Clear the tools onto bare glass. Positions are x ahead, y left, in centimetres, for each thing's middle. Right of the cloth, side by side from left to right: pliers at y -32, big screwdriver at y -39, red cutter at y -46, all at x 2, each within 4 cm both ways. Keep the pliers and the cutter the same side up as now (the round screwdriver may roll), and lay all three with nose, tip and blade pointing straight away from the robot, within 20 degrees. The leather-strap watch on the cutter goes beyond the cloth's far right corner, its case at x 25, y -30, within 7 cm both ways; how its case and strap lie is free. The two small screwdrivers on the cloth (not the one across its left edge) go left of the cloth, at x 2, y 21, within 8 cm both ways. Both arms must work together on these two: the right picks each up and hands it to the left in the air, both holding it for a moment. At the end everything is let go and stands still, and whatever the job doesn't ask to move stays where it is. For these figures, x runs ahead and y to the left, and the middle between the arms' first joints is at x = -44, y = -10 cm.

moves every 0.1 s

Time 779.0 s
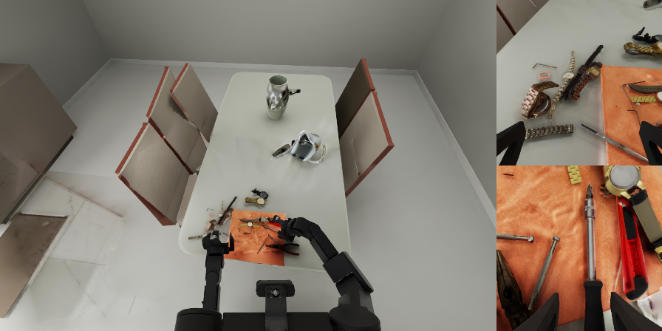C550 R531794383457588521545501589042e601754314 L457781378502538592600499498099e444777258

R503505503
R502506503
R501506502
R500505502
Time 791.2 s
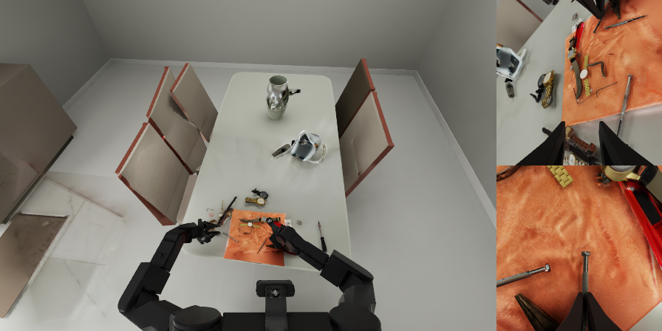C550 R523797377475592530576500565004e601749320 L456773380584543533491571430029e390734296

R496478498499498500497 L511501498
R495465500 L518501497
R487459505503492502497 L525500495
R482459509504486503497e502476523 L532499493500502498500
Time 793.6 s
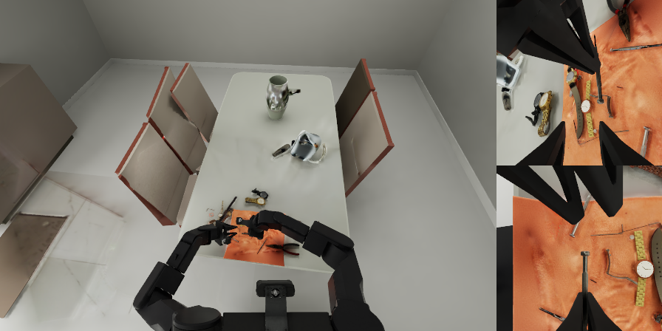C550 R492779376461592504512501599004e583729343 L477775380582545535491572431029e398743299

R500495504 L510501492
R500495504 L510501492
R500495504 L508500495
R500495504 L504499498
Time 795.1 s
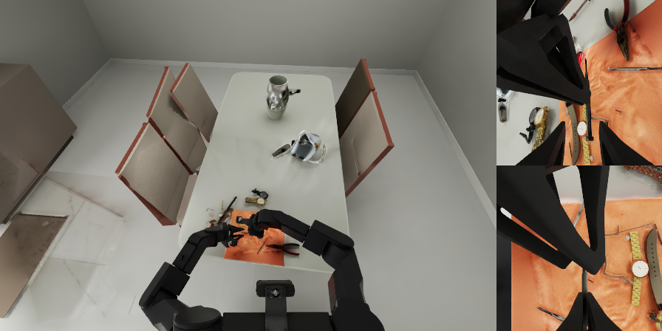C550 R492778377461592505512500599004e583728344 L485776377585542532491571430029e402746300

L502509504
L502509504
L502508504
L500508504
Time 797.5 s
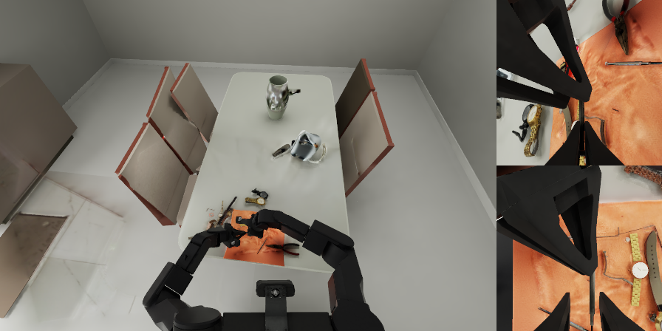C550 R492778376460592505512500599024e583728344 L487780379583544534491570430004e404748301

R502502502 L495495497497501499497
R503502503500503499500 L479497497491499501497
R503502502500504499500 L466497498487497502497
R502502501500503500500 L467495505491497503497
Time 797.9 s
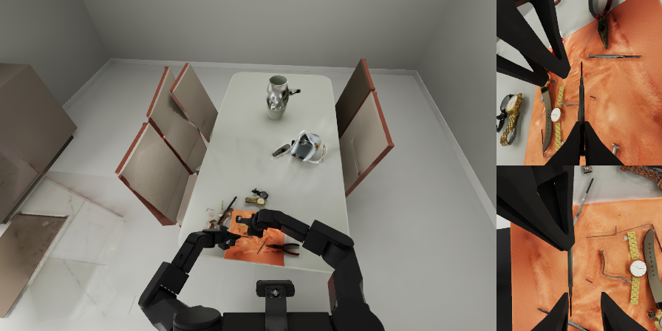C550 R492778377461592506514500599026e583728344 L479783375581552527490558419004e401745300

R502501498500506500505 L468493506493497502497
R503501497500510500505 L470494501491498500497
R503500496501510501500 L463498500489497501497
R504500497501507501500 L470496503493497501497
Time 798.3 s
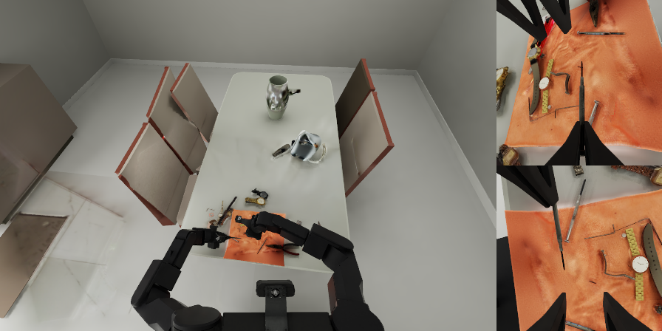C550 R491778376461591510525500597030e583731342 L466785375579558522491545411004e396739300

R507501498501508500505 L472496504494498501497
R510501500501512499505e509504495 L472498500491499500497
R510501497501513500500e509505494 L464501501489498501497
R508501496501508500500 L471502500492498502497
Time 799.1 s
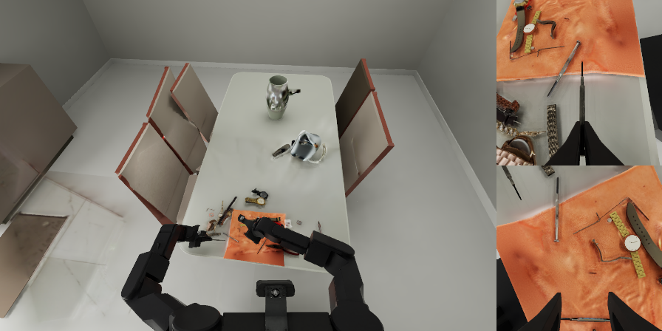C550 R493778375465591522550498586038e584736339 L445789373577563510494522403004e392730304

R505501495500509500500e504501498 L472507499491498503497
R507500497501513500500e502502498 L472509498488499502497
R507501494502511499500 L469511499487497503497
R507501494502514500500 L476510501491497503497
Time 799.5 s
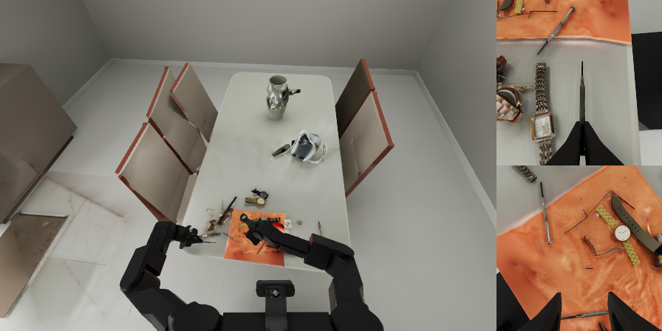C550 R496777375470590531566497575038e584738338 L431793372574567502497505400004e392724310

R506504491500518500500 L485511500493499502497
R503504487500518501500e492508497 L496510500496500501497e506493514
R498500487501516502500e488504501 L504507503
R500499489502516500500 L506502501
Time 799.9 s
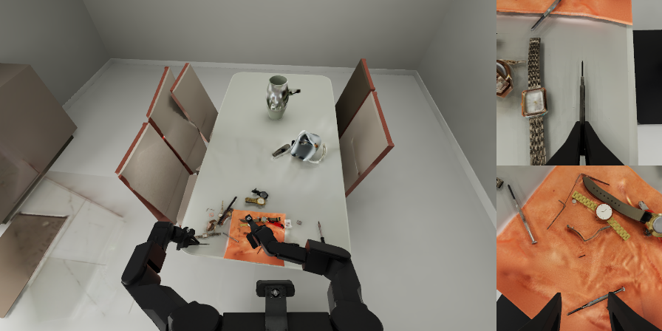C550 R499778372479590539585497552038e581741336 L428797371572569499499500400004e393721313

R501499492502518501500 L505500502
R499502488501517501500 L506498502501502499514
R500504487500517501500e482493509 L507497502501502499512
R501503489500517501500e481486514 L507497502500502499512
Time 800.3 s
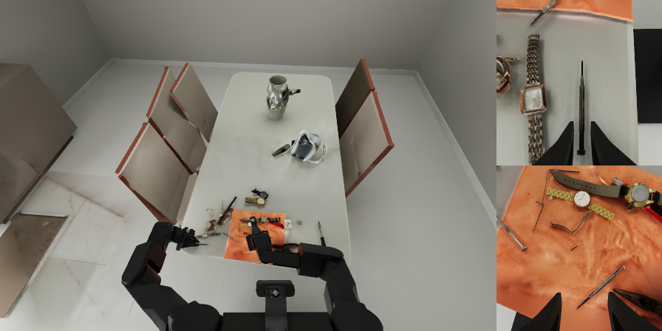C550 R500779369488590543596499529038e575743336 L427798371572569499499500400014e393722313

R503497495503517499500 L507496502
R502496497503518500500 L506498502
R502504498501514502500 L503499500
R503503504502506500500
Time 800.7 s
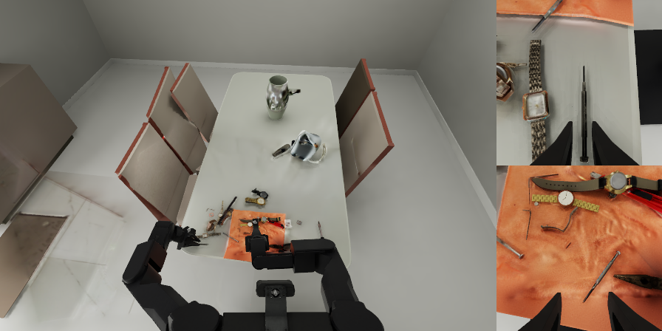C550 R501777366497588547600500507038e568736342 L429797372573569499498500400016e394721314

R505504502500504500500
R504503501
R504503501
R504502502
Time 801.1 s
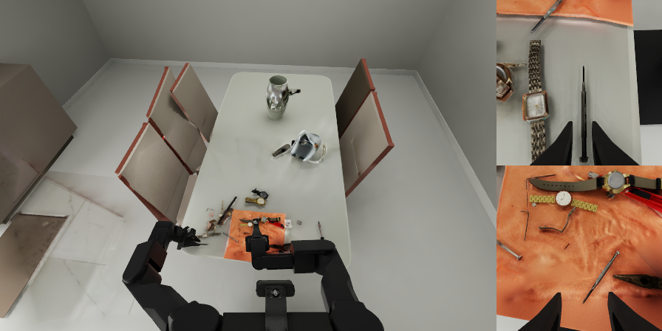C550 R501778366497588547600500506038e568737342 L429797372573568498498500400016e394721314

R504502502
R503502502
R503501501
R502501501
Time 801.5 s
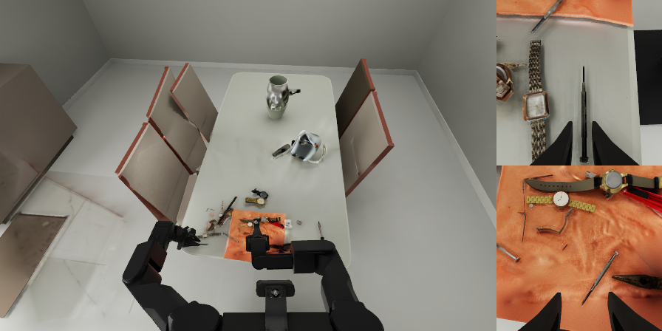C550 R501778367498588547600500504038e568737341 L429797372573568498498500400016e393721314

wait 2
R501500500500497500500 L500495500
R501500500500493500500 L500490500
R503501499499488501500 L500478502502500499500
R504500497499483501500e528506492 L498468502503499499500
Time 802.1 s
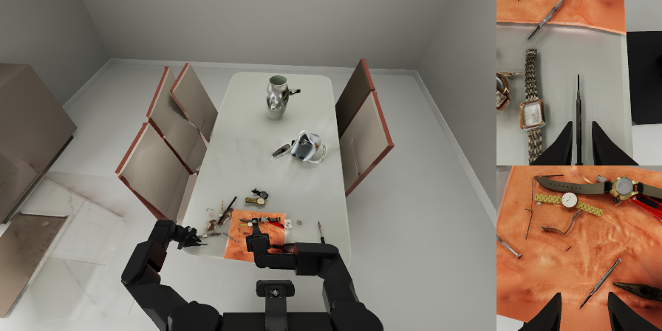C550 R501779368492588547598499517038e572740339 L430793371572569496497498400016e392720313

R505498496499482502500e530500494 L499462504508500498500
R504495498501480501500 L505462505513502496500
R504494499501481502500 L514472501515503495500
R504497497500481502500 L520483497515504495500e488498480
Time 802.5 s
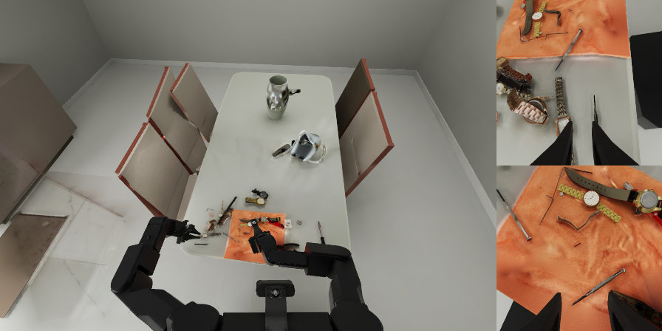C550 R502779367478588543589500545038e583740337 L433780374576565507495517402016e387718306

R505498497499481501496 L523494493514504495500e491501483
R505497499500481501500e525486500 L520499493514504497500
R505496501501481501500 L521503491512504496500
R506493503502481500500 L522501494513504495500
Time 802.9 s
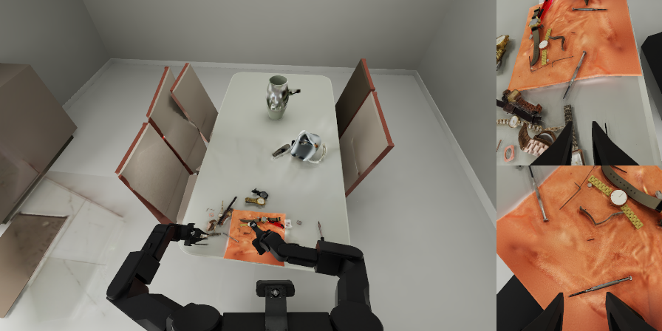C550 R502780366466588533573502569034e593736336 L443779373579559515490537408016e385720301

R505495501501481500500 L516497498514503495500
R506497503501481500500 L510500496512503497500
R508498506501482499500 L502501496506501499500
R510500507501483499500 L497499497502500499500
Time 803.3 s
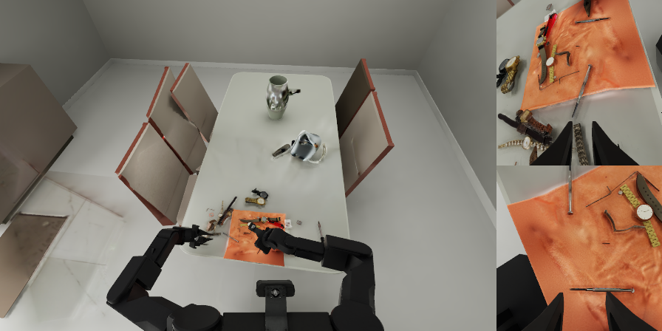C550 R502778365456587522549503587034e599730337 L448779373582553519488550414016e385722299

R508500506501483499500 L495498500
R509502504501483498500 L494500500
R508502504501482499500e506486504 L494501500
R509501504500482499500e504486505 L494501500
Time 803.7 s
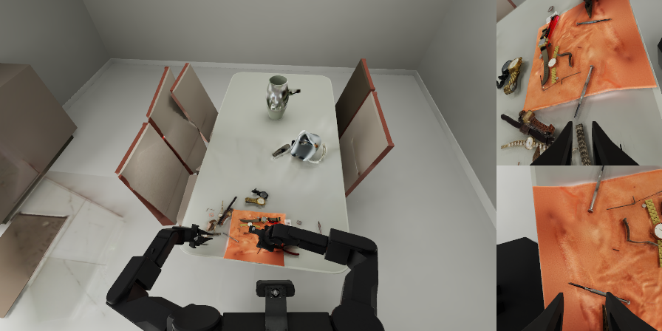C550 R503778363451587509522502598034e601724339 L448779373583553520488550414016e385722299

R509502506500483499500 L495501499
R509499509501483499500 L497501499
R509500507501483498500
R507502504500483498500
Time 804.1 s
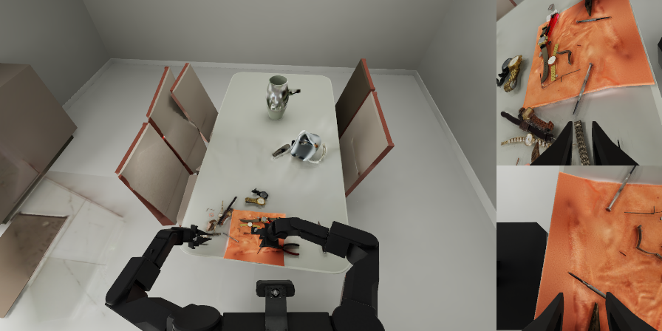C550 R506778364450586496495501600034e600719342 L447779373582553520489550414016e384722298

R504502504500482499500
R501501504501481500500
R500500504501481499500
R501500503500481499500
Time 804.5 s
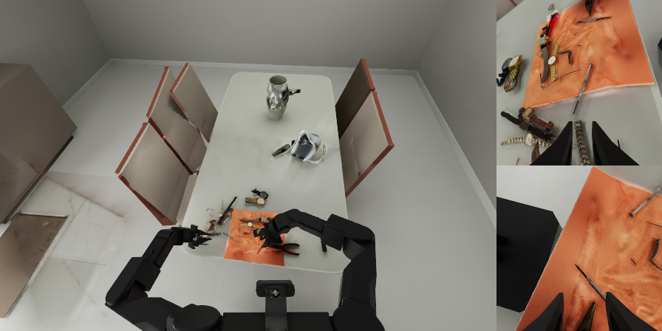C550 R507778363452586482467501594034e596714345 L447779373582553520489550414016e384722298

R500500504501481499500e480494510
R501499504501482499500e480496509
R498499505500482501500
R498500506501482501500
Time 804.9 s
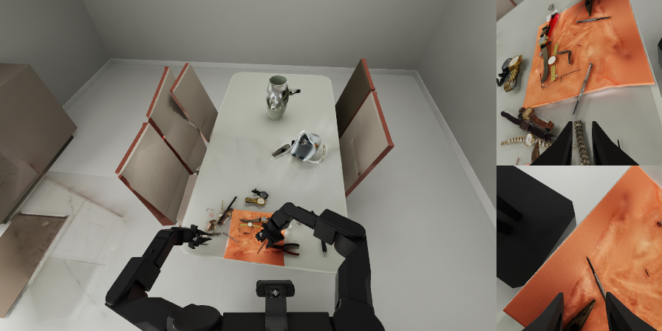C550 R510780363460587471444501583034e590713348 L447779373582553520489550414016e384722298

R496504510500482501500
R495509509499482502500
R490512505497486503500e469485512
R493511499498488501500e472471514
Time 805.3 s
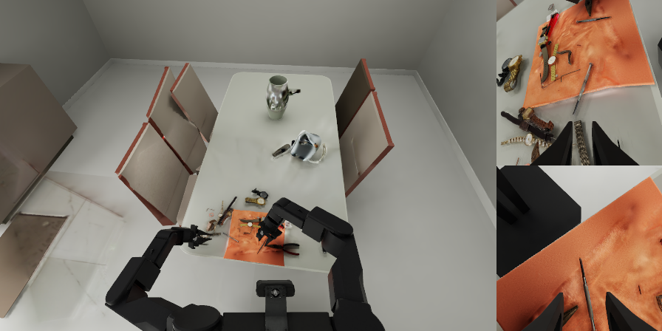C550 R508785366464584460424499566034e579713351 L447779373582553520489550414016e384722298

R507512505503488494500
R504507506501492497500
R501508502500495498500
R499507502501496499500
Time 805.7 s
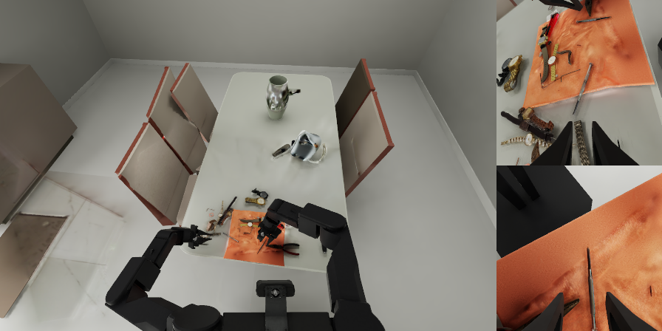C550 R509789368470586458418500558034e572707354 L447779373582553520489550414016e384722298

R500505504501497499500
R501505503500497498500e487490503
R499503504e487491503
R499502504
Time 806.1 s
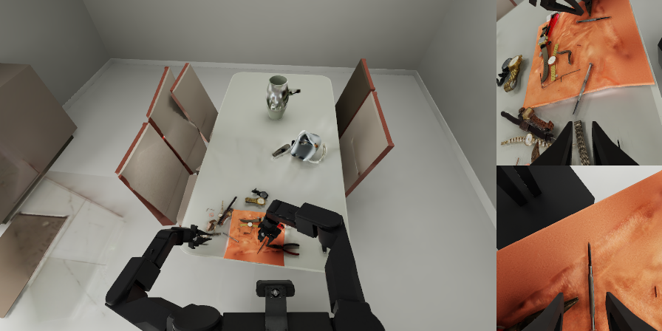C550 R509791368471586457417500556034e569706354 L447779373582553520489550414016e384722298

R499500503
hold
hold
hold
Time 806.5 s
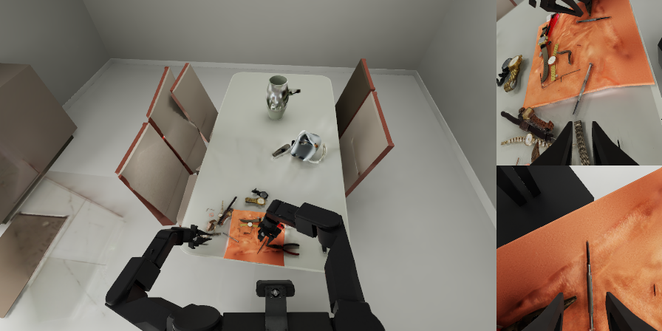C550 R510792369471586457417500556034e568705354 L447779373582553520489550414016e384722298

hold
R498498501
R498499501
R500500500
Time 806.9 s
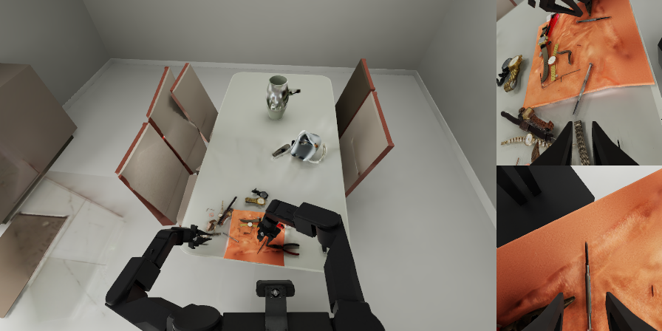C550 R509791369472586457417500555034e568705354 L447779373582553520489550414016e384722298

hold
hold
R501503502500500500491
R502507504500500500491
R502511506501500500490
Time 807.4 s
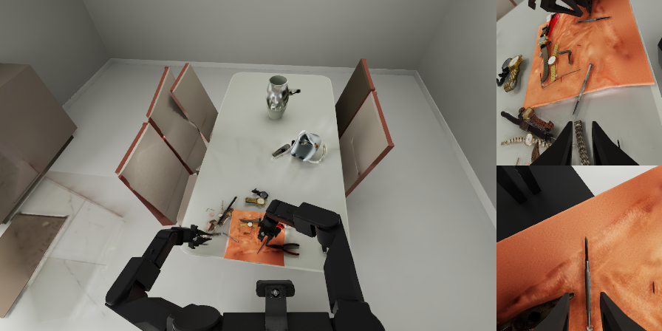C550 R510792370472586458417500555024e567705354 L447779373582553520489550414016e384722298

R500513505500500500495
R500511502
R500511500
R500510498
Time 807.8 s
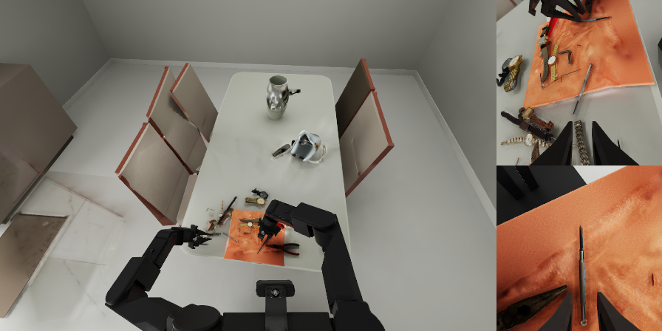C550 R510795373472586458416499555020e564706354 L447779373582553520489550414016e384722298

R500510499
R499509498
R499509498
R499507497499500500480
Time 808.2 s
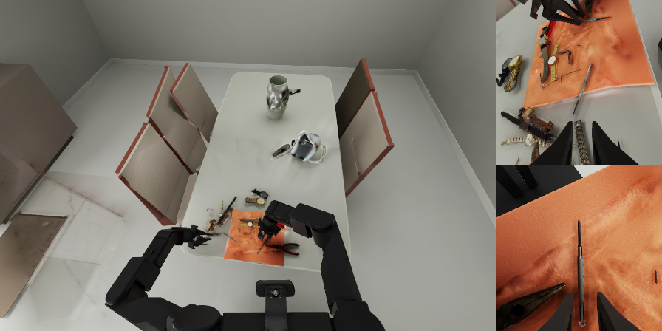C550 R510797373472586458417499555014e562707354 L447779373582553520489550414016e384722298

R499505497499500500480
R499504496499500500493
R499505496
R499504496
R499504496
R499499496 L502499501501500500507
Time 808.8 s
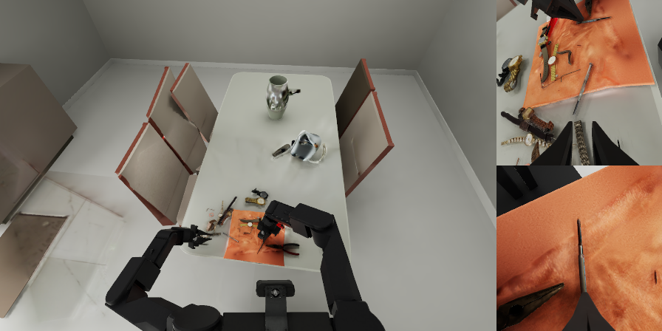C550 R510797374472586458417500555000e562706354 L447779373582553521489550414018e384722298

R499494496 L504499501502500500507
R499480497 L510499501503500500511
R498467497499501501500 L516499501503500499507
R495463502501507502500 L521498501503500498500
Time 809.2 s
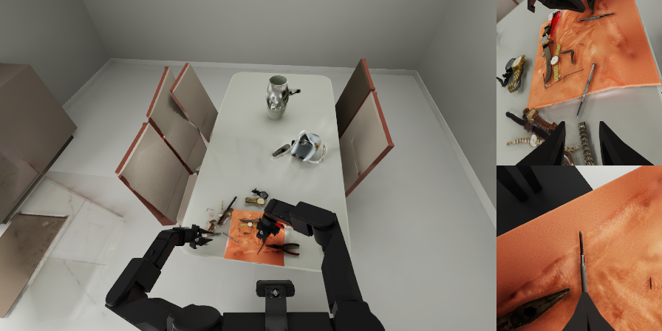C550 R509790372474587459418502557000e565705355 L449779374581553524489554416029e385723297

R495468505501513502500 L526497502504501498500
R491480501499517504500 L527497501504502498500
R489491499498519504500 L526496501504501498500
R489496497498521504500e523523491 L525497501504501498500
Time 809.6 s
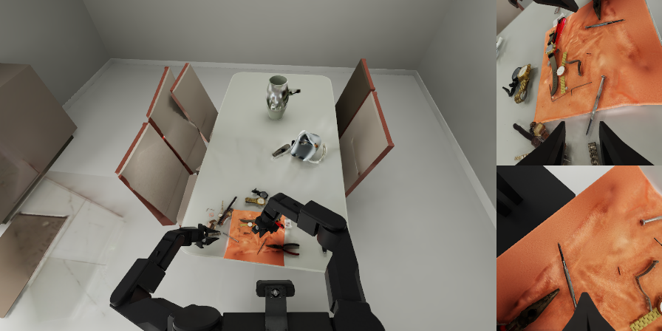C550 R504783373463587467434500575000e574708353 L457778375582551527489559420029e387726298

R491496502499521503500e521513493 L526497501503501497500
R501497508501520499500 L525497502503501498500
R496495503499520501500 L525496501504501498500
R493497497499517501500 L525496501504501498500
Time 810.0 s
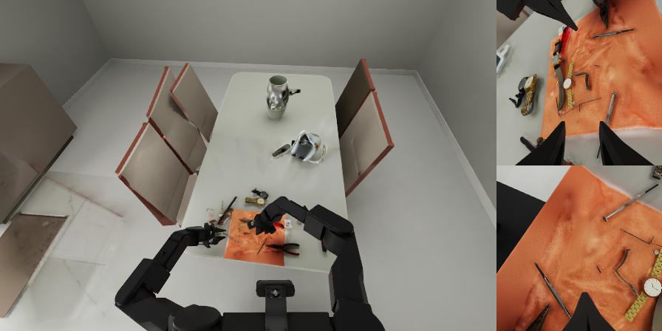C550 R500781376455587480460500592000e580713351 L464777376582549529490563423029e389729299

R490496496499517502500 L525497500504501498500
R491495496499518501500 L525497501504501498500
R493495494499516502500 L524497501503501498500
R495494494500509502500 L517499501
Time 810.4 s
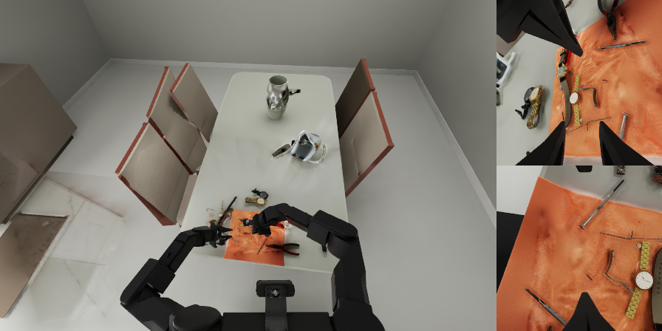C550 R496781377452587492484499599000e584716349 L472776376583546531491567426029e391733300

R495494495499508502500 L514499501502501499500
R495494499499511502500 L512500501503500500500
R496494498499509502500 L514499501
R498496496499507502500 L514499499501501499500
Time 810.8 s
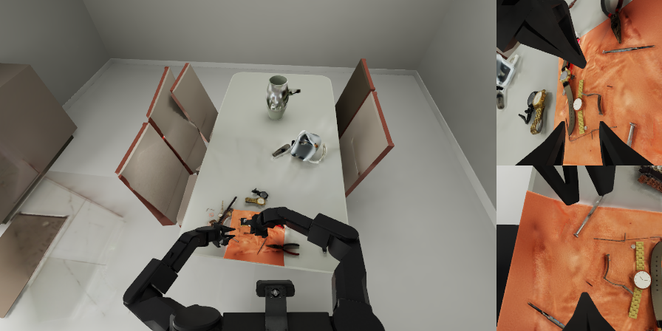C550 R494780377451587499497499600000e585719347 L475775377583545533491569428029e393734301

R497495498500509502500 L513499500502501499500
R498495498500510502500 L511499501
R498495496499509502500 L512500500502501499500
R499496496499505502500 L510500500
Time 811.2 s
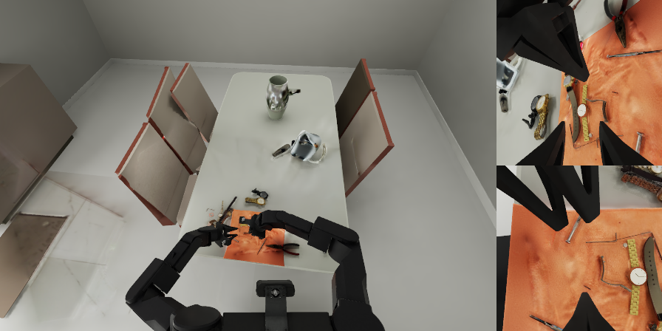C550 R492779377451587506510499600000e586722346 L478775378583544534491571430029e394736302

R500496497499503502500 L508501499
R502497499499503502500 L506501499
R502497499 L506501499
R503497499 L505501499
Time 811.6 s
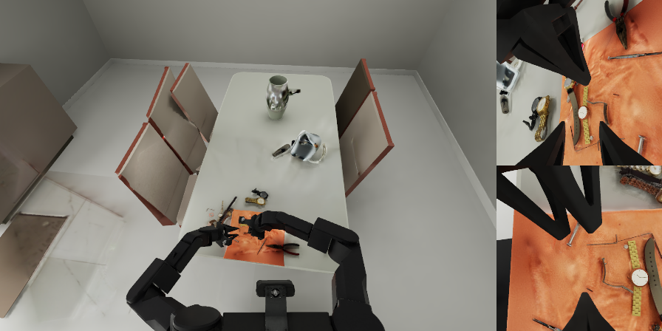C550 R491778377451587506512500599000e586722346 L479775378584543534492571430029e394736302

R503497499 L505501499
R503499500 L504501499
L504501499
L502501499
